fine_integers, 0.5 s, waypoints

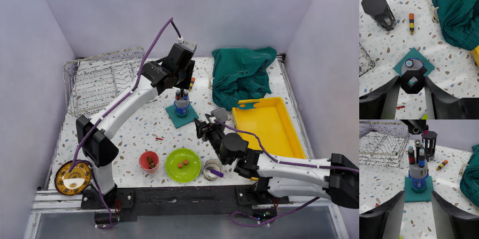R 239 -64 232, 92 38 -1, 38 -92 0, 40. L 381 0 270, 70 -26 -66, -35 -94 0, 34. Camera -178 23 961, 49 -1 -87, -3 -100 0
23857,-6360,23174,-20140,-4010,-19968,4039,38064,22,26998,26936,-4926,12161,3369

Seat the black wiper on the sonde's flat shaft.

23801,-6356,23172,-20132,-4077,-19931,4090,38913,-58,25360,27034,-4612,12225,0
